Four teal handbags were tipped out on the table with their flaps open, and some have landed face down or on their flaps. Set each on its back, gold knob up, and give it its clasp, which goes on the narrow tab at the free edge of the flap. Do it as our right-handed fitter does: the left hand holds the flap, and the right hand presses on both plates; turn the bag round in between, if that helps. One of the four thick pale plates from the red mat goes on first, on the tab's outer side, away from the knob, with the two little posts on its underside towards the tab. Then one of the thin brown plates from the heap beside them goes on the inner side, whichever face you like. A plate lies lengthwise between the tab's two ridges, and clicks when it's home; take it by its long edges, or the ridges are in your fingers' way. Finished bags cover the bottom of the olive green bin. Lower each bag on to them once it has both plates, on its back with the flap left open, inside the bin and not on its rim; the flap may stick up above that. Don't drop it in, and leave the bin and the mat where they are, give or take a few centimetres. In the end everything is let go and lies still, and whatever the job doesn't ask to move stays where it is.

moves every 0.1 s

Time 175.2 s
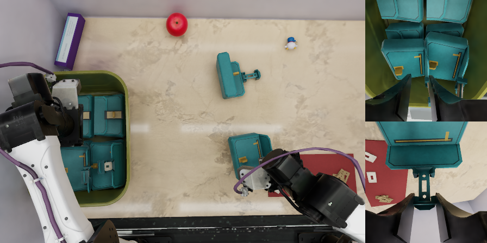C583 R578680244503596526473476593034 L438672256494600507600506506022

R484493491495477481490
R485494491495477480490
R484496490495476480490
R484497490495476480490
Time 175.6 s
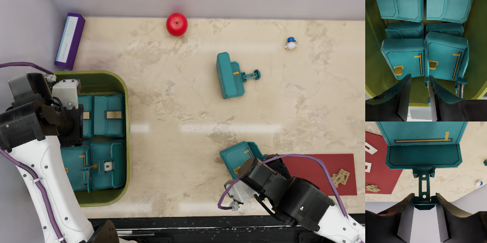C583 R570680241513596523449486585034 L438672256494600507600506506022

R485500490495477481490
R488501491496480483490
R491502492497483484490
R498499495498488488490
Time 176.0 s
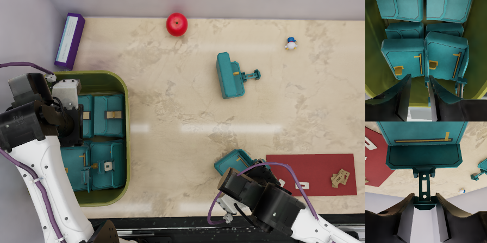C583 R564683238520595523433496574034 L438672256494600507600506506022

R502499498499492491490
R505500500500495494490
R506502501500497494490
R505505500500497494490
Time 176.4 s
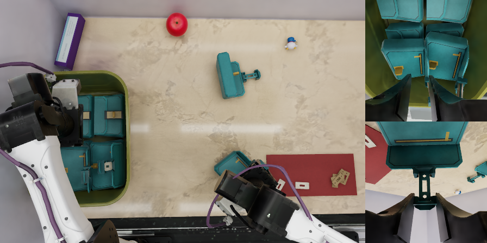C583 R563684238521595523430498571034 L438672256494600507600506506022

R506508499500497494490
R505510499499497494490
R505510498499498494490
R504506499500498495490
